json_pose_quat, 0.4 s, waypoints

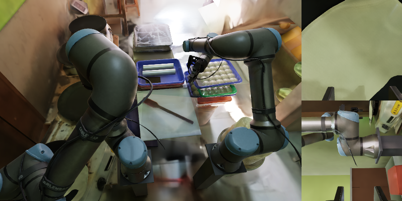R 442 -132 269, -77 64 0, 0 -1 -100, 41. L -70 596 195, 16 -10 -98, -16 -98 7, 70. Camera -260 182 1013, 60 -6 -80, -10 -99 0
{"right": {"position": [0.442, -0.132, 0.269], "rotation": [0.639, -0.642, -0.298, 0.301], "gripper": 0.041}, "left": {"position": [-0.070, 0.596, 0.195], "rotation": [0.043, 0.992, -0.077, 0.086], "gripper": 0.070}}

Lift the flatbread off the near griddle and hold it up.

{"right": {"position": [0.443, -0.132, 0.269], "rotation": [0.639, -0.642, -0.298, 0.302], "gripper": 0.040}, "left": {"position": [-0.089, 0.599, 0.195], "rotation": [0.055, 0.989, 0.112, 0.078]}}
